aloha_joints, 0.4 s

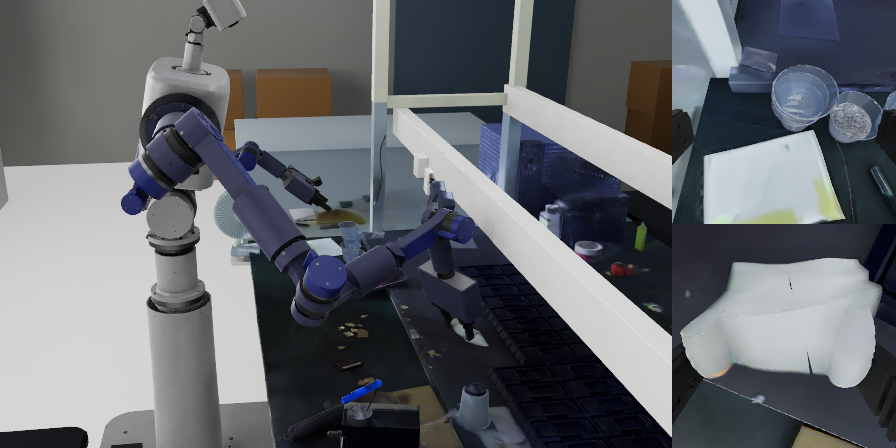R joints -38 52 51 -91 50 84 7, 582 -344 89, 29 13 -95, 41 -91 0, 60. L joints 95 88 -75 -129 14 61 -15, 378 424 131, 78 -1 -62, 0 -100 2, 82. Camera 122 -1766 869, 12 93 -34, 99 -13 0
[1.665, 1.534, -1.308, -2.248, 0.244, 1.073, -0.262, 1.00, -0.663, 0.904, 0.884, -1.590, 0.881, 1.471, 0.129, 0.73]

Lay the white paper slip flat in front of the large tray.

[1.665, 1.534, -1.308, -2.248, 0.244, 1.073, -0.262, 0.99, -0.677, 0.909, 0.876, -1.573, 0.873, 1.447, 0.111, 0.60]
